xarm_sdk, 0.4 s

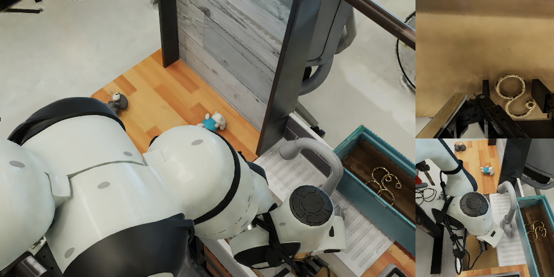R 605 -158 26, 5 -2 -100, -11 99 -3, 54. Camera 306 -251 1033, 30 38 -87, 79 -61 0
arm.set_servo_cartesian([605.2, -157.5, 25.6, -178.5, 2.5, -173.4])
arm.set_gripper_position(524)

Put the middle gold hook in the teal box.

arm.set_servo_cartesian([604.4, -157.2, 24.6, -178.6, 1.9, -173.4])
arm.set_gripper_position(95)
